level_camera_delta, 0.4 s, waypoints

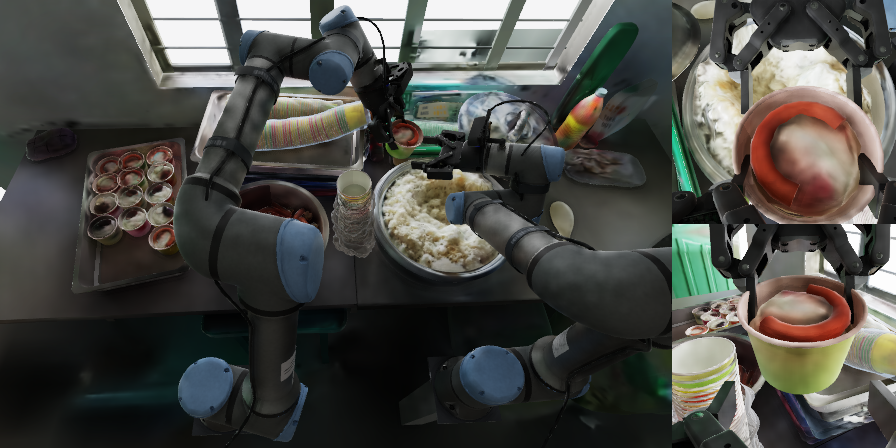R 211 723 649, -88 30 37, 40 2 92, 88. L 166 694 670, 52 82 -23, -40 0 -92, 69. Camera 1081, 1 86 52, 100 -1 0

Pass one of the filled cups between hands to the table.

R466514514500499505498 L500500500500500500499
